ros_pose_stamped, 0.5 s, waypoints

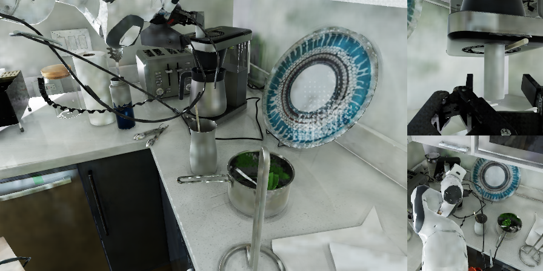R 823 96 399, 92 18 -36, -20 98 -1, 61. Camera 142 -562 545, 63 57 -52, 66 -75 -2
pose: {position: {x: 0.8227, y: 0.0957, z: 0.3989}, orientation: {x: -0.084, y: 0.819, z: 0.053, w: 0.565}}
gripper: {position: 0.0613}

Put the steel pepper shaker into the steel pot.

pose: {position: {x: 0.8641, y: 0.1069, z: 0.3911}, orientation: {x: -0.082, y: 0.817, z: 0.060, w: 0.568}}
gripper: {position: 0.0615}
